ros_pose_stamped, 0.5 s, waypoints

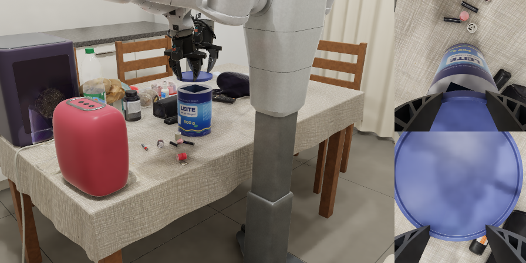R 363 -40 224, -11 22 -97, 91 42 -1, 57. L 308 78 226, 10 -22 -97, 90 43 -1, 56. Camera -684 958 577, 67 -63 -39, -68 -73 0
right_pose: {position: {x: 0.3630, y: -0.0404, z: 0.2244}, orientation: {x: -0.536, y: -0.835, z: -0.063, w: 0.109}}
right_gripper: {position: 0.0569}
left_pose: {position: {x: 0.3084, y: 0.0777, z: 0.2261}, orientation: {x: 0.531, y: 0.839, z: -0.067, w: 0.101}}
left_gripper: {position: 0.0565}

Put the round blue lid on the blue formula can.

right_pose: {position: {x: 0.3641, y: -0.0376, z: 0.2090}, orientation: {x: -0.534, y: -0.835, z: -0.067, w: 0.110}}
right_gripper: {position: 0.0558}
left_pose: {position: {x: 0.3112, y: 0.0730, z: 0.2110}, orientation: {x: 0.532, y: 0.837, z: -0.067, w: 0.111}}
left_gripper: {position: 0.0557}
